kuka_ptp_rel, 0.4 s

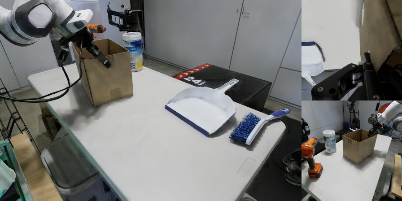R joints -15 -26 22 -160 -9 168 28, 487 35 179, 54 -13 -84, 22 98 0, 6. Camera 145 -598 437, 57 63 -53, 73 -68 -3

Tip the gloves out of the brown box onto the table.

PTP_REL {A1 4.42, A2 -4.64, A3 -3.96, A4 1.51, A5 2.33, A6 -6.80, A7 -2.83}
GRIP(0.0)
